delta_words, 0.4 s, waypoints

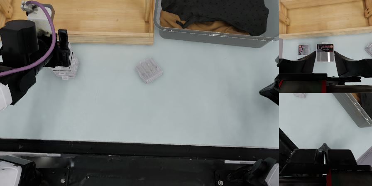R 345 602 237, -54 65 54, 71 0 71, 0. L -253 584 366, 5 57 82, 99 5 -9, 66. Camera 708, -1 93 36, 100 1 0

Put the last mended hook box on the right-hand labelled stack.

R right 0 tipaway 0 L down 6 near 2 tipaway 0 open 15
